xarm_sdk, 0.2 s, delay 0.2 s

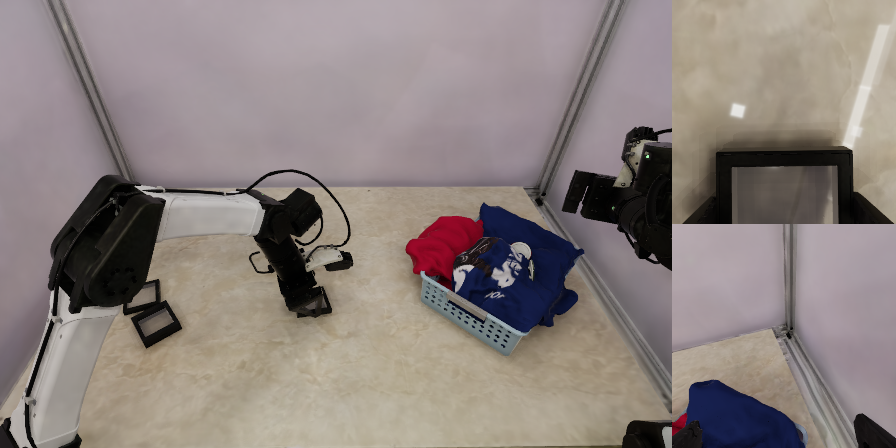R 371 -440 264, 90 -27 -33, -30 -95 -3, 91. L 340 65 22, 0 -33 -94, -95 -28 10, 69. Camera -174 15 648, 77 0 -64, 0 -100 0
right.set_servo_cartesian([370.8, -440.4, 263.6, -174.9, -70.6, -22.2])
right.set_gripper_position(850)
left.set_servo_cartesian([339.6, 65.0, 22.1, 173.8, -18.5, -71.7])
left.set_gripper_position(641)

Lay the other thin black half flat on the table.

left.set_servo_cartesian([320.3, 5.6, 57.2, 177.9, -25.0, -77.8])
left.set_gripper_position(535)
